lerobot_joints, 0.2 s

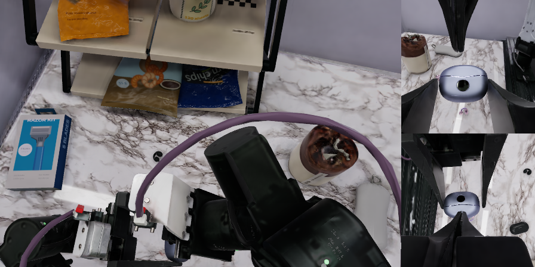R joints 47 99 113 -72 -34 -41, 202 31 286, -14 71 -69, 99 16 -3, 0. L joints -31 62 16 61 47 -12, 191 46 229, 20 -97 17, -98 -20 1, 63. Camera 156 -5 777, 38 10 -92, 25 -97 0
{"right_j1.pos": 47.4, "right_j2.pos": 99.3, "right_j3.pos": 113.1, "right_j4.pos": -72.1, "right_j5.pos": -34.4, "right_j6.pos": -40.9, "right_grip.pos": 0, "left_j1.pos": -30.7, "left_j2.pos": 61.9, "left_j3.pos": 16.2, "left_j4.pos": 60.9, "left_j5.pos": 47.1, "left_j6.pos": -12.0, "left_grip.pos": 60}

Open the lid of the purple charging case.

{"right_j1.pos": 47.5, "right_j2.pos": 98.6, "right_j3.pos": 110.4, "right_j4.pos": -70.0, "right_j5.pos": -37.1, "right_j6.pos": -42.5, "right_grip.pos": 0, "left_j1.pos": -30.5, "left_j2.pos": 61.5, "left_j3.pos": 16.7, "left_j4.pos": 59.7, "left_j5.pos": 47.4, "left_j6.pos": -11.8, "left_grip.pos": 21}
